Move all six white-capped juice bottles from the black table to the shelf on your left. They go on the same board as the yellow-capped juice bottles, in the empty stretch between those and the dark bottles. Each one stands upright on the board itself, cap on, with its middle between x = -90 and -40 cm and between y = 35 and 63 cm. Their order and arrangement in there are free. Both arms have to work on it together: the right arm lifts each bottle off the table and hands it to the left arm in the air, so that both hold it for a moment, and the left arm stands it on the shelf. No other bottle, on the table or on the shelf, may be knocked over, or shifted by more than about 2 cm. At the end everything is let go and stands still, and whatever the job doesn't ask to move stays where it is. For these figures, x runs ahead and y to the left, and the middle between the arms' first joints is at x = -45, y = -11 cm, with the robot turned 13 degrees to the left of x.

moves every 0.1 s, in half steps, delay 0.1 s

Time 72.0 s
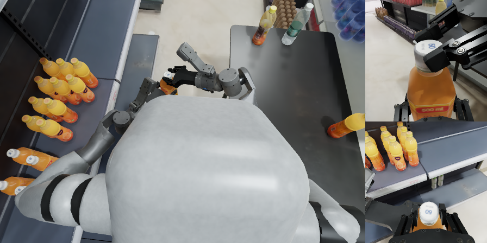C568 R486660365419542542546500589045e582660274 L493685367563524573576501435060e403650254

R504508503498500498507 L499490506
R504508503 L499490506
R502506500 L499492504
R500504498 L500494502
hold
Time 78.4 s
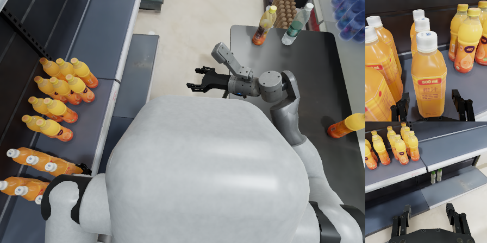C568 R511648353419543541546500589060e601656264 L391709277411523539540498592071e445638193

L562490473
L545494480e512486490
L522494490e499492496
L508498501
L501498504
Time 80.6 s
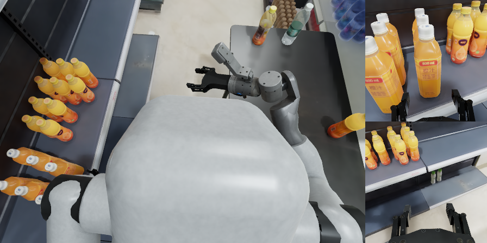C568 R511648353419543541546500589060e601656264 L403707272411523539540498592071e451634189

done
